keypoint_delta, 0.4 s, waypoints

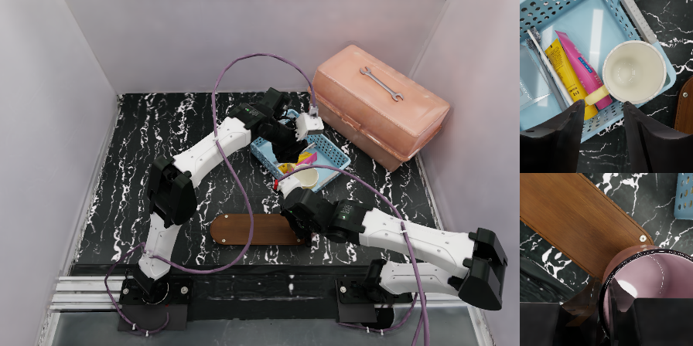R 91 819 325, -38 80 47, 76 -2 65, 9. L 102 771 523, 71 69 8, 10 1 -100, 37. Camera 943, 0 86 51, 100 0 0

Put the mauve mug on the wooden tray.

R494507500496490512482491500 L515505504502493494505498486
